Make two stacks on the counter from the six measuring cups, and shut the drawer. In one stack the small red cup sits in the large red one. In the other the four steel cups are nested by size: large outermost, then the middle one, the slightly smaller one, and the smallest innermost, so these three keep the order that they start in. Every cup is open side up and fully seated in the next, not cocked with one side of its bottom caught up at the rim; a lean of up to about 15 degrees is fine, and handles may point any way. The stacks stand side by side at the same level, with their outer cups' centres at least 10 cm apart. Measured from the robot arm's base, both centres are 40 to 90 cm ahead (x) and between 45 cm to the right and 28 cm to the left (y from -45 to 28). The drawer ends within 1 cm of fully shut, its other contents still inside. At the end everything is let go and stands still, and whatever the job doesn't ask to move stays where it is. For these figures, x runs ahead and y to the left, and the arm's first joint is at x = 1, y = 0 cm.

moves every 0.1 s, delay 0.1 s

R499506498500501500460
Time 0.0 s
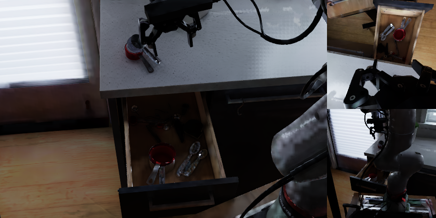C547 R507659445515599493404513476089e572558361

R499512497500503501460
R497526493500506501460
R495539489500509502460
R495542487500510503460
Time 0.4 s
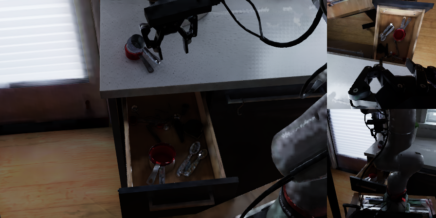C547 R507662444514599492403512478059e572559362

R494545484500511503468
R494546484500512503479
R493548483500512503489
R494536486500510503500
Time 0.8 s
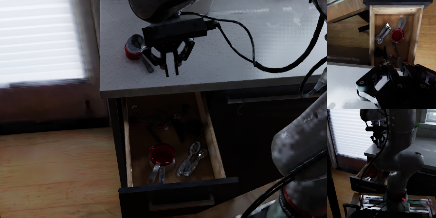C547 R506675441512599490401510487022e570559364

R495537486500510503500
R494538486501511503500
R493543484501512503500
R495535486501509503500
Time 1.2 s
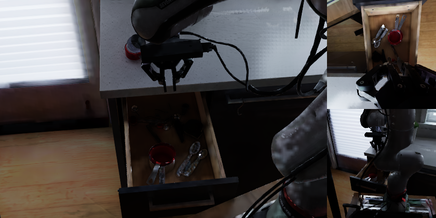C547 R505686438509599489400508495022e568559368

R495537485500510503500
R494539486500511503500
R493544484500512503500
R494535486500510502500
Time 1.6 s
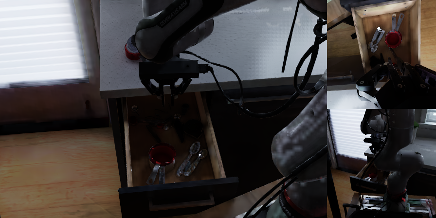C547 R504697435505599489400506504022e566560373

R494537486500510503500
R494538486500511503500
R494542485500512503500
R495534486500510502500
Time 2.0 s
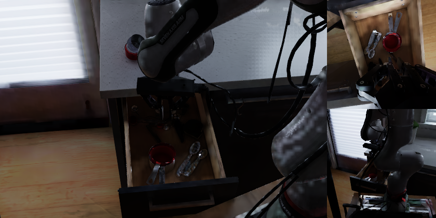C547 R503708432502599488401504512022e563562379

R495532487500509502500
R495528489500508502500
R495525490500508502500
R496523491500507502500
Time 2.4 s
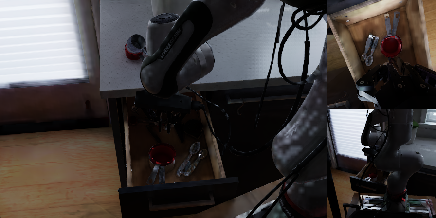C547 R501718429500599487402502520022e559565385

R497519492501506501500
R498516493501506501500
R499510494501504501500
R500509495501504501500
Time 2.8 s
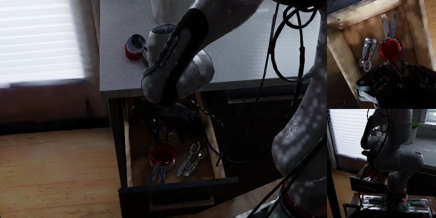C547 R500723427498599487403501524022e557567390

R501508496501504500500
R501509496501504500500
R501510495501504500500
R501508496501504500500
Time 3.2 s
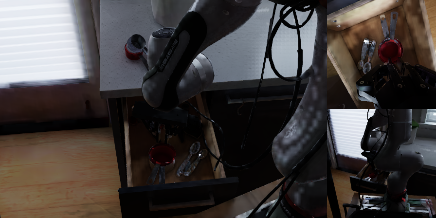C547 R500726426497599486403500526022e556568392

R502506497501503500500
R502503498
R502501499
R502500499
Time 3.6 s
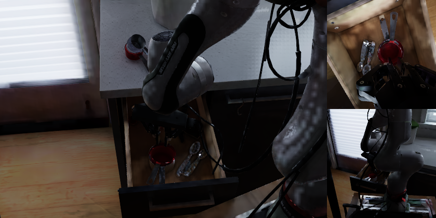C547 R499727426496599486404500527022e555569393

R502500499
R503500499
R503500498
R502499499
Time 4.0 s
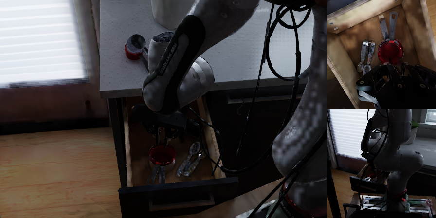C547 R500728426496599487404500529022e555569393

hold
R501498501
R501498501
R501498501
R501498500
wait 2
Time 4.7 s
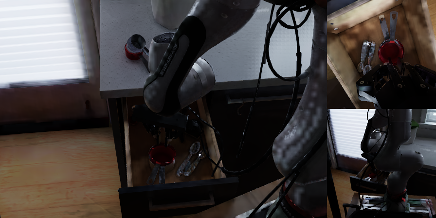C547 R500728425496599487404500529022e555569392

hold
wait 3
R499506498
R499513496
R498523494500502500500
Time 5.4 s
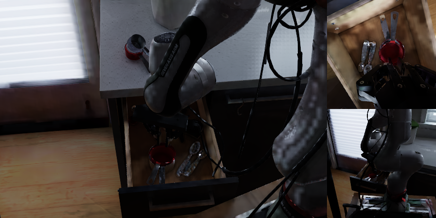C547 R500728425497599488404500529022e555569392

R497532492
R497537493
R496538494
R496535497
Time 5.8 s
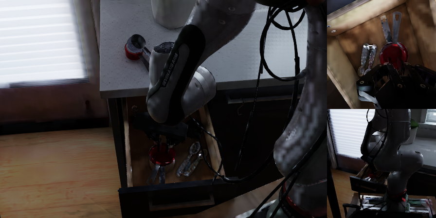C547 R501733423497599488405500530022e552572395

R495531499
R494522502
R494516504
R494511504
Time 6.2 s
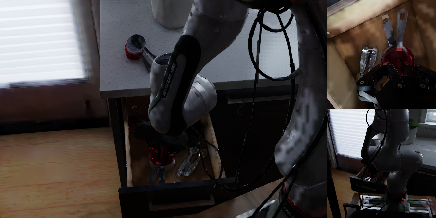C547 R501740421497599488405500530022e548576399

R495508505
R495507504
R495507504
R496507503500500501531
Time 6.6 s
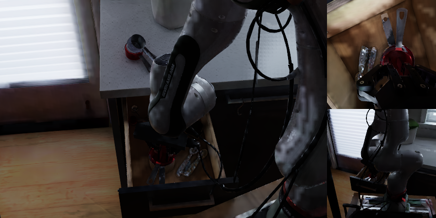C547 R500741422496599488405500530022e547577400

R497506502500500500531
R499504500500500500527
R499502500500500500518
R500500499500500500511
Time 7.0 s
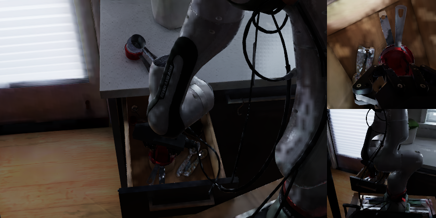C547 R500742422496599488405500530041e546578401

R500500499500500500511
R501500499500500500511
R501500499500500500511
R501500499500500500511
R501500499500500500511
R501500499500500500511
R501500499500500500511
R501500499500500500511
R501493499500500500511
R501487499500500500511
R501469500500500500511
R501451501500499500511
R505434505501496500511
R510423509501492499511
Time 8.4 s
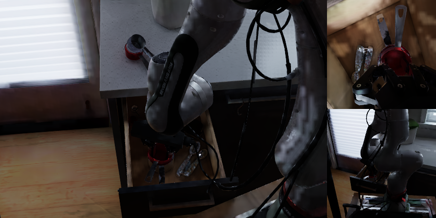C547 R498738423495599489405499530042e549575399

R517420517503485498511
R522423522505479498511
R524428526506475498511
R525432526506474498511
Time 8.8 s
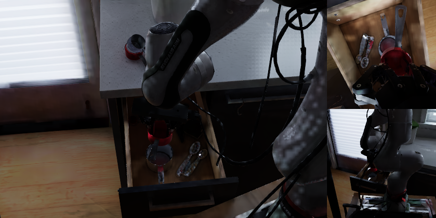C547 R499719430497600492401498517042e558566386

R524437524505474498511
R522441523505475498511
R518452518504480498511
R515462513502484498511
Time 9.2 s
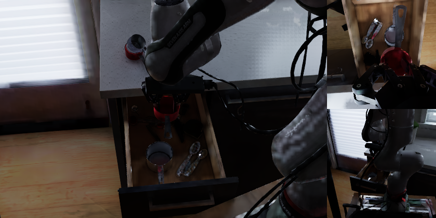C547 R503703438498600499400498494042e565561374

R511475507501490498511
R509484503499493498511
R508490500499496498511
R507492500498496498511
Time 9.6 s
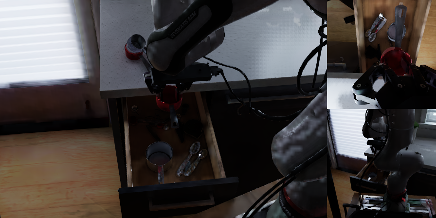C547 R505697441499600501401499486042e568560370

R507492500499497499511
R507492500499497499511
R506492500499498499511
R504493500499499499511
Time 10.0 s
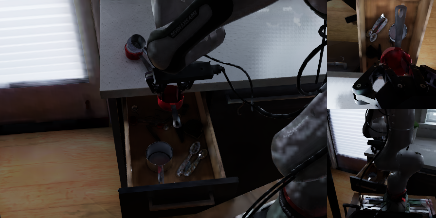C547 R506697441500600501401500484042e568560369

R501495499499499500511
R498498498500500500511
R497500498500500501511
R497501498500501501511
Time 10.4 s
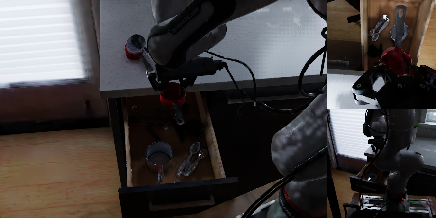C547 R507695441500600500402500482042e569559368

R498502499499501501511
R500502500500501500511
R500502500500500500511
R500502500500500500511
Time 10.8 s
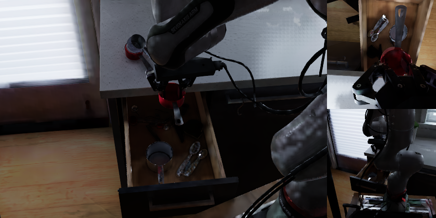C547 R506695441500600500401500483042e569559368

R500502500500500500511
R500502500500500500511
R500502500500500500511
R500502500500500500511
R502501503500498500511
R505501507500495500511
R511501516500489500511
R517500525500484500511
R522500533500479500511
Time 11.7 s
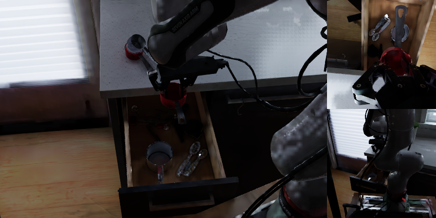C547 R508695442500600500403500477042e569559368

R525499540500476500511
R526500543500474500511
R526500544500472499511
R526500543500472499511
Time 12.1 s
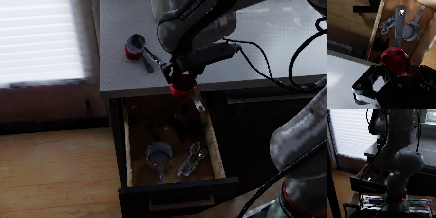C547 R516695452499600500410499455042e569560372

R525500543500472499511
R526500542500472499511
R527500542500472498511
R527500542500472498511
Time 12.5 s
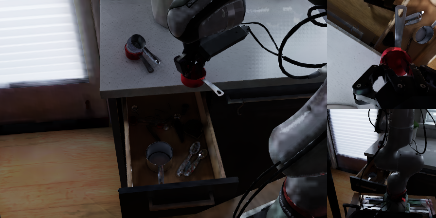C547 R523695463498600500426499433042e570561377

R527500542500472498511
R527500543500472498511
R528500543499472498511
R528500543499472498511
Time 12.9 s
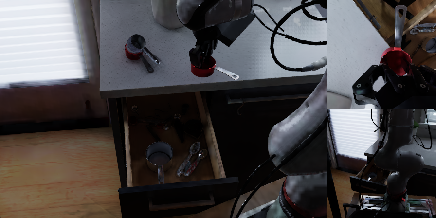C547 R531694474499600500447500415042e570562383

R528500543499472498511
R528500544500472498511
R529501544500472497511
R529501543500472497511
